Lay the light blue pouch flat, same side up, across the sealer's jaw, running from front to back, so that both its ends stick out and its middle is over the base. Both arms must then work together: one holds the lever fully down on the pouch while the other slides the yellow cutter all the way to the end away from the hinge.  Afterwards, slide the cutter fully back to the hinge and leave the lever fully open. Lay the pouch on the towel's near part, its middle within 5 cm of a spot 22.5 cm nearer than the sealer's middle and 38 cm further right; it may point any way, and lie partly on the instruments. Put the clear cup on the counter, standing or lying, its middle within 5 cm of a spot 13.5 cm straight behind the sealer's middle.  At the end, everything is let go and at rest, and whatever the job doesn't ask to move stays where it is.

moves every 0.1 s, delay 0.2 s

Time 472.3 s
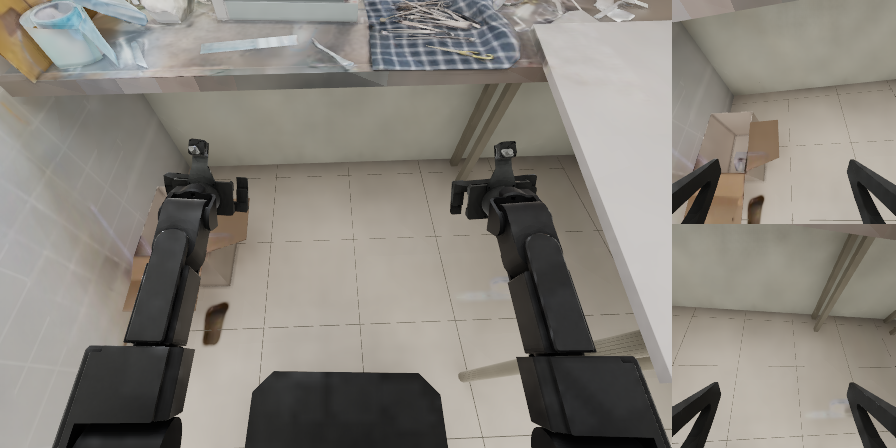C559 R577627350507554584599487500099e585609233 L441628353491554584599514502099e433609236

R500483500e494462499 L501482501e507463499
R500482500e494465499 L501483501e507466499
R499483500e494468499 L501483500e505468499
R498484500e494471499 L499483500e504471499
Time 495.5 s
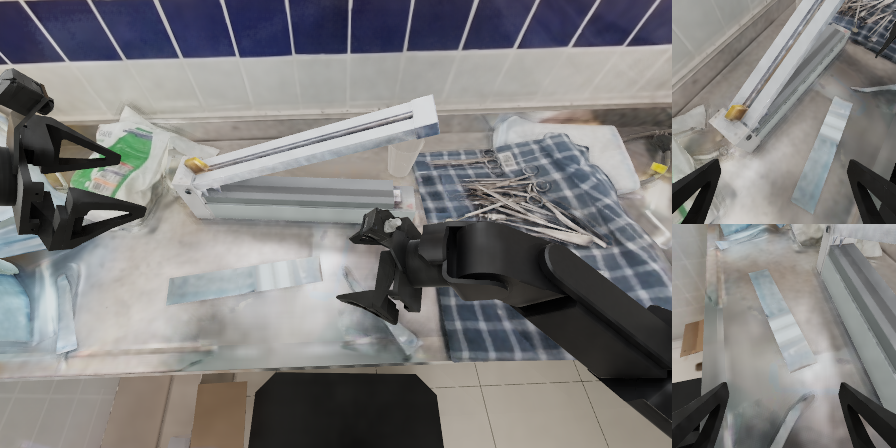C560 R500599289419557516519500598086e608588247 L436573306560567544559500419099e365509228

R468508505500489501495
R458509509499488501500
R471504507500493501500
R475509507499494500496
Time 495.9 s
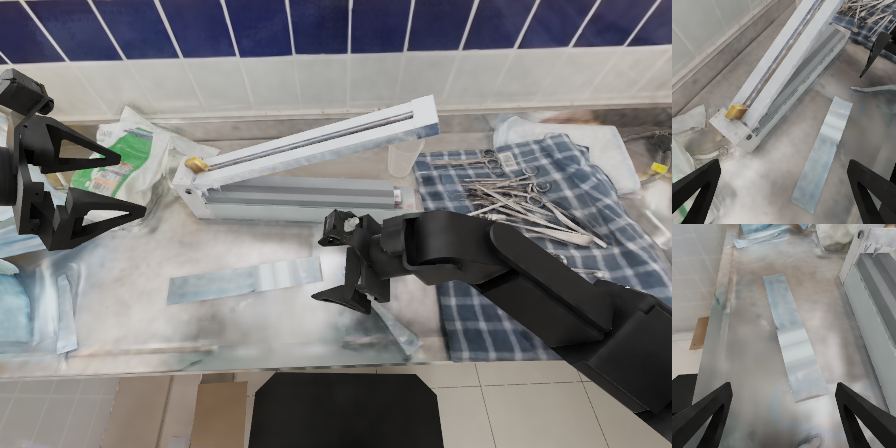C560 R490603290418556504505500600081e599590256 L436573306560567544559500419099e365509228

R472514506500491500500
R467515510500491500500
R476508507500495500500
R487511507500497500500
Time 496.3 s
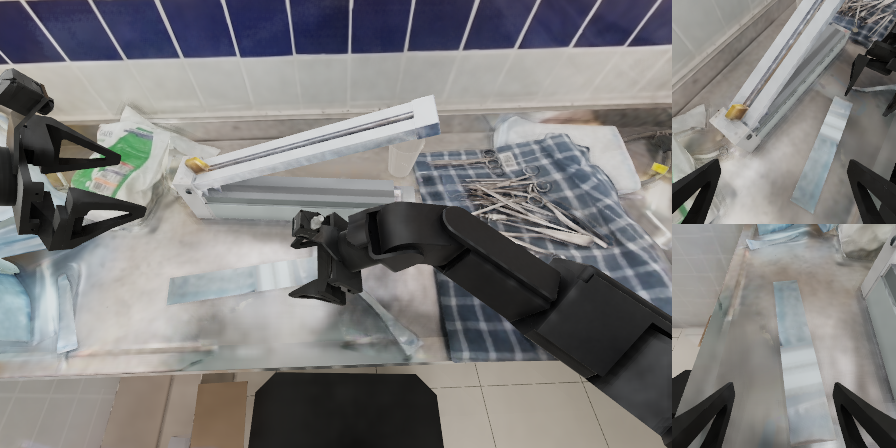C560 R481608292417555494494501600077e591590264 L436573306560567544559500419099e365509228

R491514506501497500500
R490514508
R489509506500498500500
R489506504
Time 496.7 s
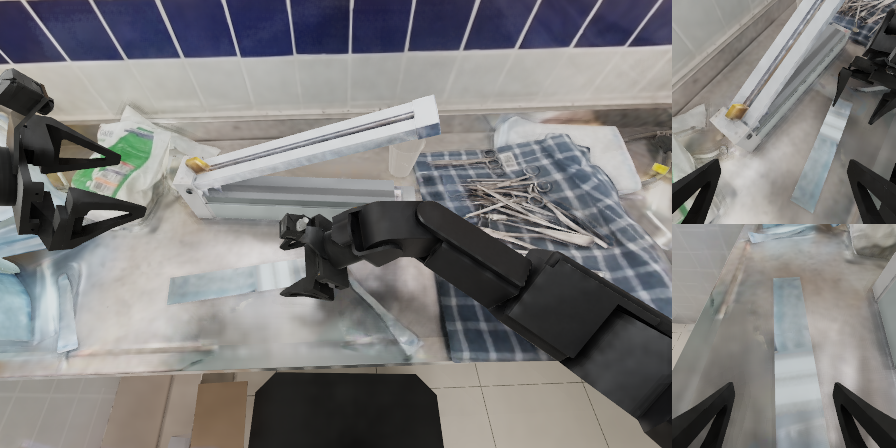C560 R477614294417556490489501599077e586590268 L436573306560567544559500419099e365509228

R491505506501498500500
R490503504
R490503505
R490502503501498500500
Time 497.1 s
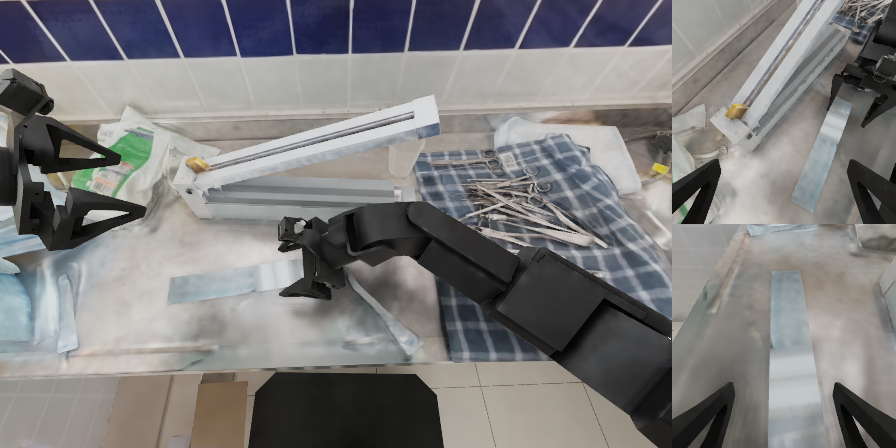C560 R476618295418556488488502599077e584590269 L436573306560567544559500419099e365509228

R491502503
R492499504
R492497502
R492495501
